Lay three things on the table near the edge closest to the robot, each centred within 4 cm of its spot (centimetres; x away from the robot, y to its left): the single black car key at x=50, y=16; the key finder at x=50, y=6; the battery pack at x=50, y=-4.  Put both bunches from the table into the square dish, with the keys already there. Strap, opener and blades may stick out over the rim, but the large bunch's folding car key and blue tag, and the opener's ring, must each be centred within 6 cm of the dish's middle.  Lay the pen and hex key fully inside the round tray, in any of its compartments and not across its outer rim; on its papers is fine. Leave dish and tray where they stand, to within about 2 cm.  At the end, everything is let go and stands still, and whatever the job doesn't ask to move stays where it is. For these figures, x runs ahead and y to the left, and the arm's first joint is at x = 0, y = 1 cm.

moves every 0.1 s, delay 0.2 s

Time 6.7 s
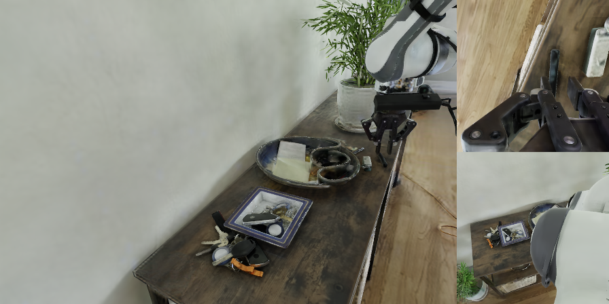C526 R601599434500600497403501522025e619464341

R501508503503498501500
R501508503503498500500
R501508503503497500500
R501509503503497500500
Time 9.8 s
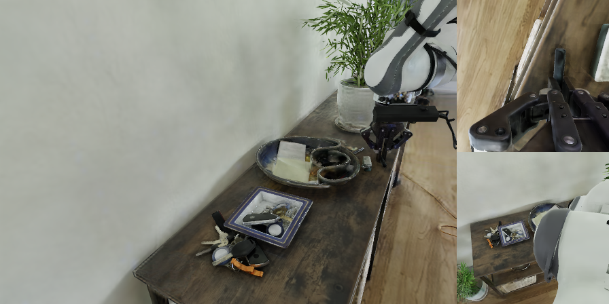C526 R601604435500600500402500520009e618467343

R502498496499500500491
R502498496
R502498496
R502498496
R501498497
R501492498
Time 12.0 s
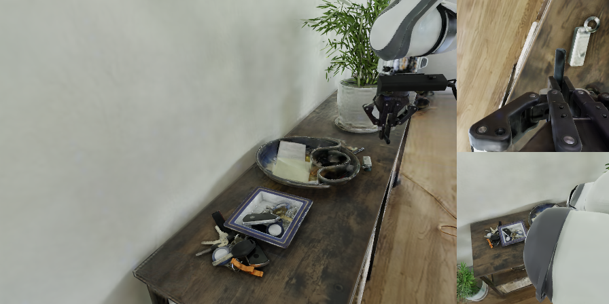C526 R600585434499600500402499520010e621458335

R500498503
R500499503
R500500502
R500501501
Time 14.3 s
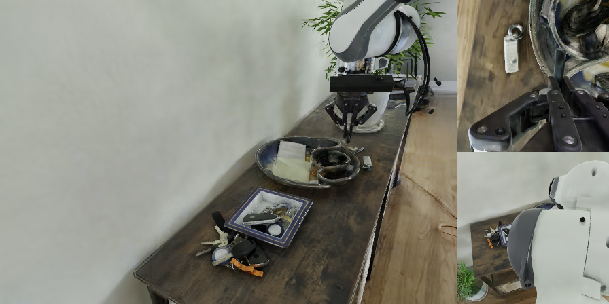C526 R572584437501600500405500531010e610465337

R452503507499506501491
R461503507499505501491
R459504507500505501491
R457504508500505501491
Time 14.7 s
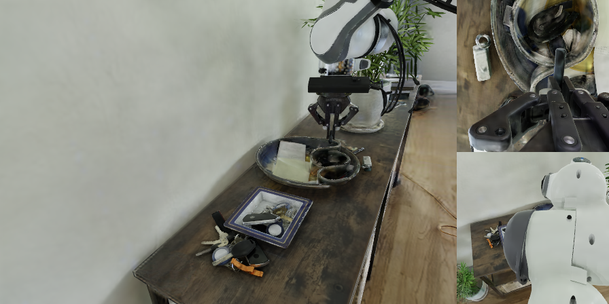C526 R563585438501600500406501535010e606469339

R452504508500506501491
R461503507499505501491
R462507507499504501491
R465510507499503501491
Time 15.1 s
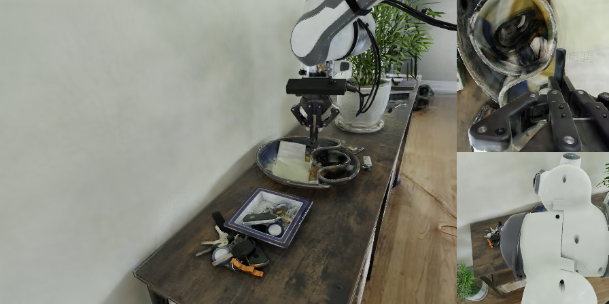C526 R550585439501600500409501541010e601475340

R467511507500503502491
R472511506
R480513504
R487514503
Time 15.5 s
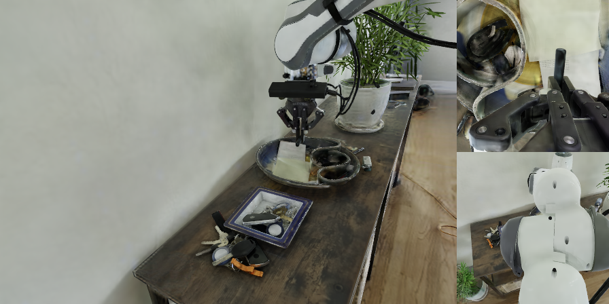C526 R542587441502600501410501543010e598481342

R491514502
R492513501
R492511501
R493510501
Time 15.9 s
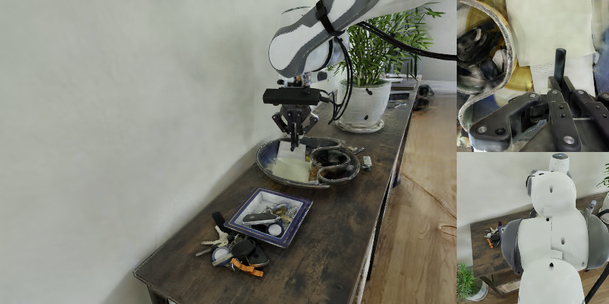C526 R540591441502600501410502543010e596485343

R493510501
R492510501500501503491
R492508502500501503491
R492506502500501503514
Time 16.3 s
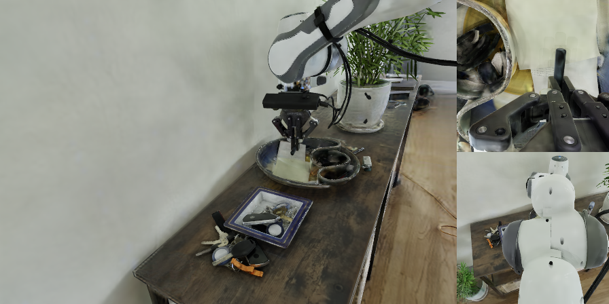C526 R540594441503600500410503543010e596486344

R492504502500500504511
R492502502500500504511
R492501502500500504500
R492501502500500504500
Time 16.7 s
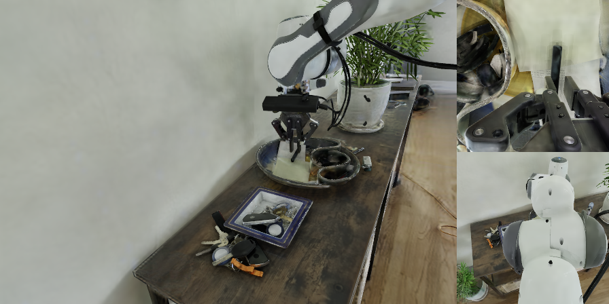C526 R540595441503600500410503543019e596488344

R493502502500500503500
R495502502
R497502502
R499501501
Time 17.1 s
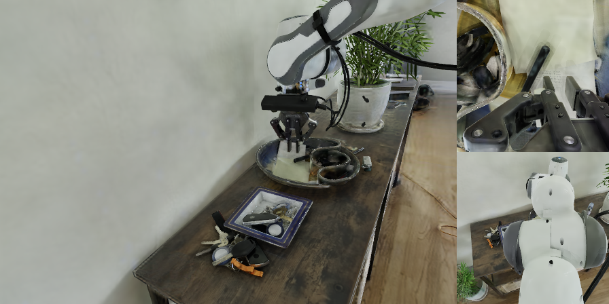C526 R539595441501600499410502544020e596488344

hold
hold
hold
hold
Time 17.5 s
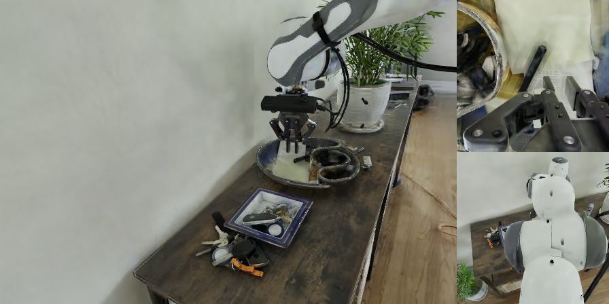C526 R538595441500600500410500544020e596488344

hold
hold
R501484500
R501469500
R515464501500504500500
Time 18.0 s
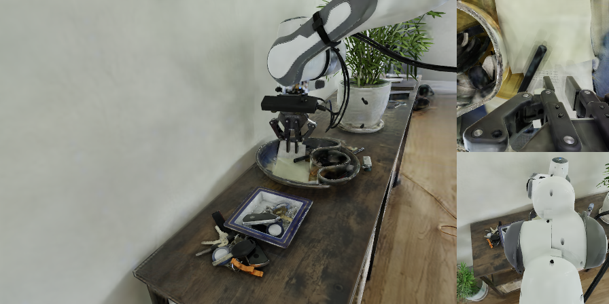C526 R538595442500600500410500543020e596488344

R531463500499507499500
R541469498498509498500
R550481495497512498500
R554491492496514498500
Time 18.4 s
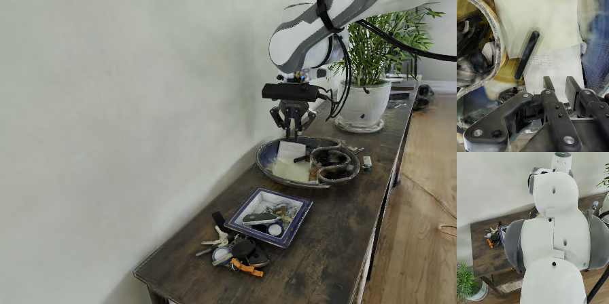C526 R540587445498600503411497545020e598485344

R556497491497515498500
R544499490497513498500
R543499491499513499500
R544499493499514499500
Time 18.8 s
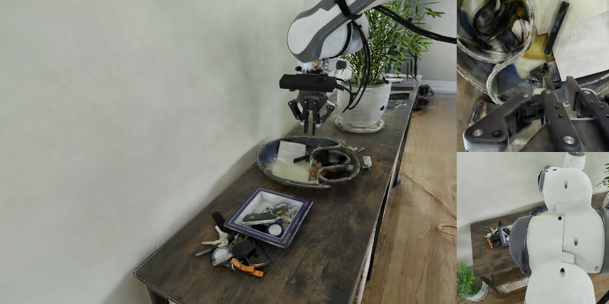C526 R554585448499600501416499554020e602479344

R549500495500515499500
R541499494499513499500
R542499494499513500500
R541500494500514500500
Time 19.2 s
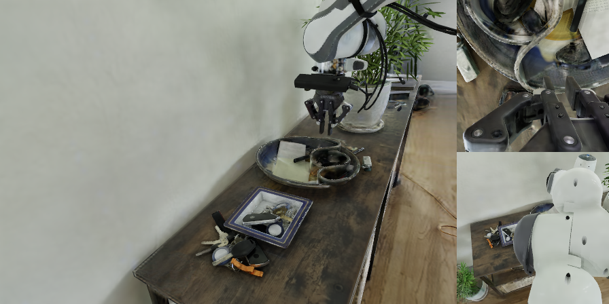C526 R566586449500600500423500563020e605477344

R541500495500514500500
R539500494500513499500
R528498493500510499500
R523498492500509499500
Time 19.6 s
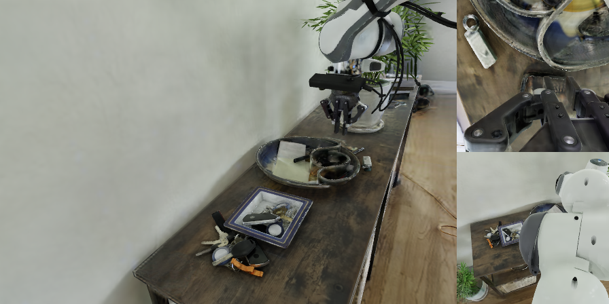C526 R577588451499600500430500571020e608475345

R519497492500508500500
R518497492500508500500
R518497493500507500500
R517497493499506499500
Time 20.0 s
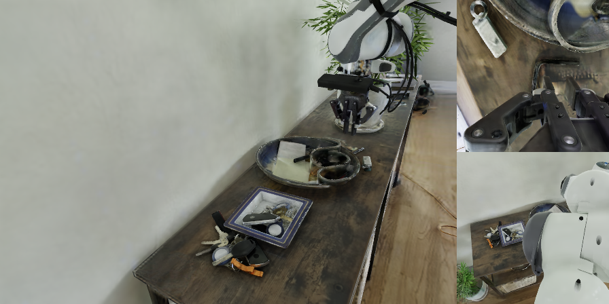C526 R583589451500600500434500575020e610474345

R516497493499506499500
R515497493500506499500
R515497492500506500500
R512497492500506500500
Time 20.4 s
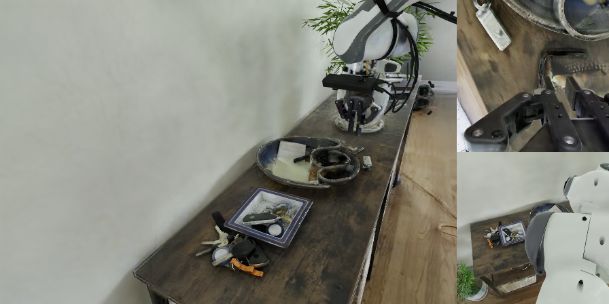C526 R587589452500600500437500578020e611474345

R510496492499505500500
R507495492499504499500
R506494492500503499500
R505494491500503499500
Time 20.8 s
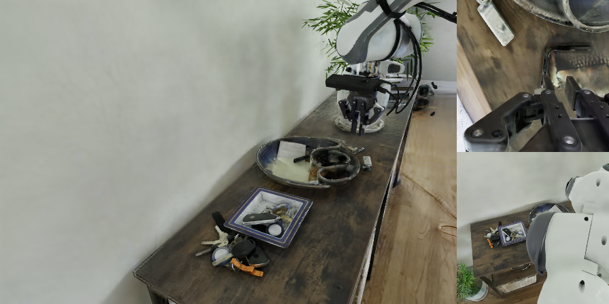C526 R589590452499600500439500579020e612473345

R505494491500503499500
R505495492
R503496494
R502498496
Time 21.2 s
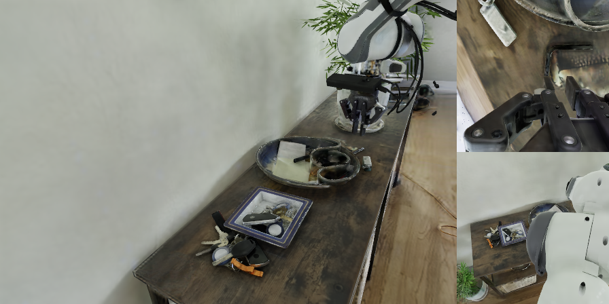C526 R590589451499600500441500580020e612472345

hold
hold
R501502501
R501501502
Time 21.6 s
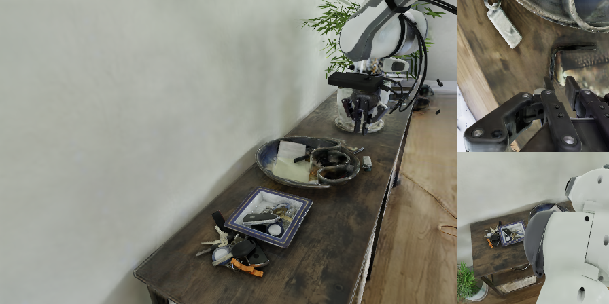C526 R590588449500600500441500581020e612471344

R501501503
R501501503
R500501502
R500501502
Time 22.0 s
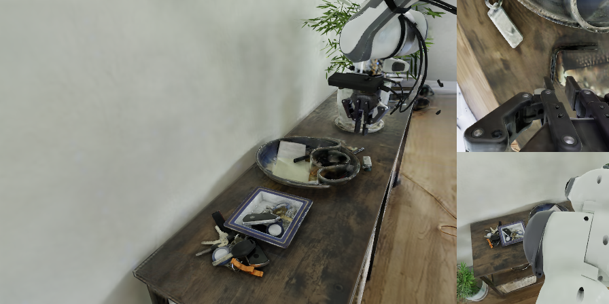C526 R590588449500600500441500581020e612471344

R499501502
R499501502
R498512502
R498524502500501500500
R497529502
R496532502
R495528502
R494524503
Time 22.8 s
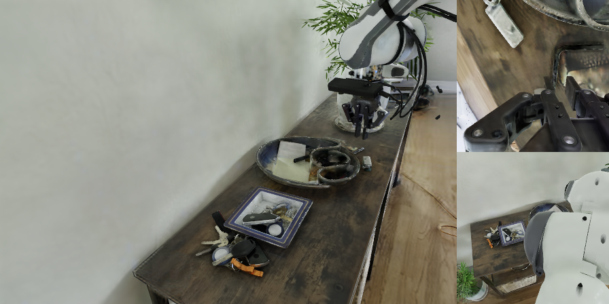C526 R591594449502600500441501581020e611473345

R494520504
R494518504
R494515504499501503500
R493513505499501503500
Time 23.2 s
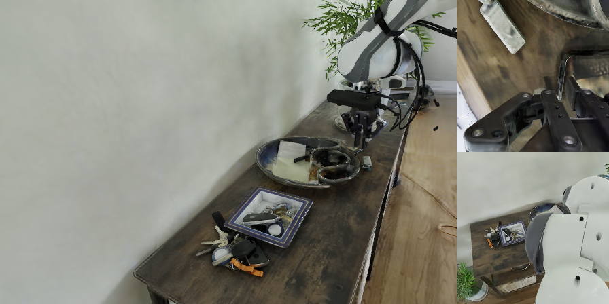C526 R591600449503600500441501581020e610476346

R493511505499501503500
R493511505500501504500
R493509505500501504500
R494507504500501504500
